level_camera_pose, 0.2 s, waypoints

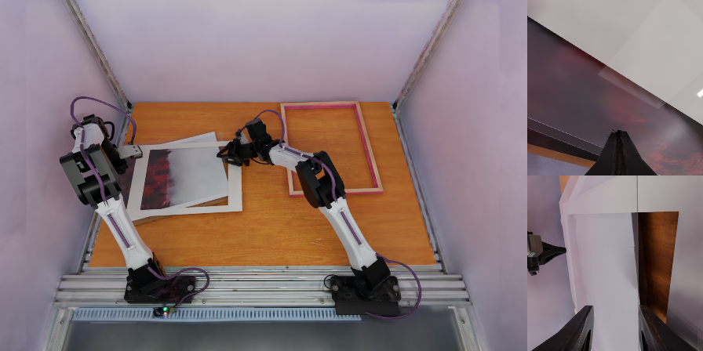R -146 933 626, -89 46 7, 46 89 1, 29. L -514 946 572, 0 100 1, 59 1 -80, 0. Camera 967, 1 86 51, 100 -1 0
R463733407411546507546589501029 L371737393500600501559501420000

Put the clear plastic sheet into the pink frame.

R462732405411545505545589502030 L372738393499600500559500419000
